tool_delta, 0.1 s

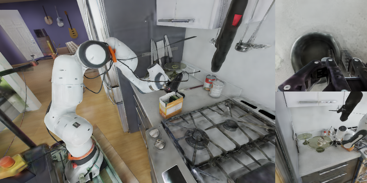R 250 568 691, 55 84 0, -54 35 -77, 20. Camera 589, -6 56 83, 99 10 0

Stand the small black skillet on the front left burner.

R500497500501500500500
